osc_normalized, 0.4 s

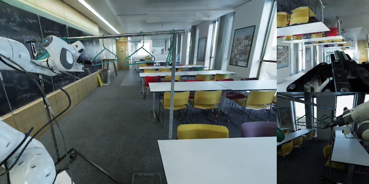R 487 392 653, 84 36 -41, -39 92 1, 9. Camera -21 -535 731, 70 65 -29, 67 -74 -3

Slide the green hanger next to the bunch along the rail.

[-0.003, -0.002, -0.002, 0.000, 0.000, 0.000, 1.00]
